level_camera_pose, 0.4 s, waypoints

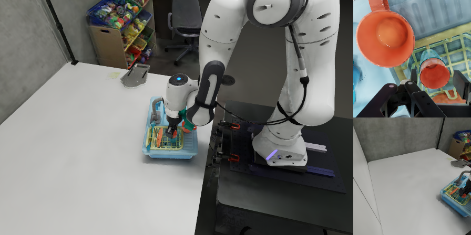R -19 787 570, -7 100 3, -37 1 -93, 54. Camera 908, 0 76 65, 100 0 0
R495697393493600503463501407054

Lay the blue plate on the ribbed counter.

R499693391492600503463500407059
